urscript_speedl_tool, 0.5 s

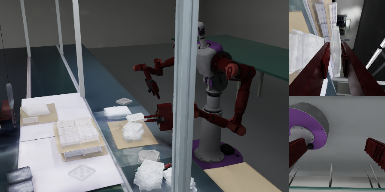R 107 893 2452, 36 92 12, -36 2 93, 92. L 12 743 1629, -99 10 -3, -10 -100 0, 15. Base. Camera 900, 0 34 94, 100 0 0

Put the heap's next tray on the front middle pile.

speedl(in_tool([0.001, 0.000, 0.000, 0.00, 0.00, 0.00]), a=5) # right
rq_move(0) # right
speedl(in_tool([0.016, 0.037, 0.102, 0.03, 0.01, -0.01]), a=5) # left
rq_move(223) # left
set_base([0.000, 0.000, 0.004])
